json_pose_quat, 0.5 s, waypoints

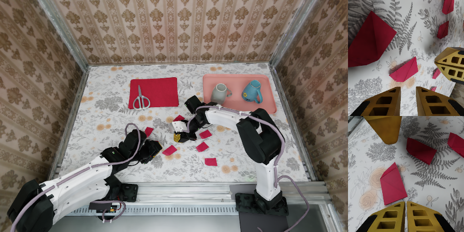R 242 57 44, -36 66 -66, 90 44 -4, 0. L 182 132 58, 42 -54 -73, 46 -57 68, 14. Camera -93 20 851, 49 6 -87, 8 -100 -2
{"right": {"position": [0.242, 0.057, 0.044], "rotation": [0.358, -0.488, -0.770, -0.199], "gripper": 0.000}, "left": {"position": [0.182, 0.132, 0.058], "rotation": [0.348, 0.877, 0.309, 0.117], "gripper": 0.014}}

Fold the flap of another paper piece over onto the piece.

{"right": {"position": [0.217, 0.068, 0.039], "rotation": [0.360, -0.461, -0.787, -0.198]}, "left": {"position": [0.170, 0.140, 0.036], "rotation": [0.332, 0.876, 0.329, 0.121], "gripper": 0.015}}
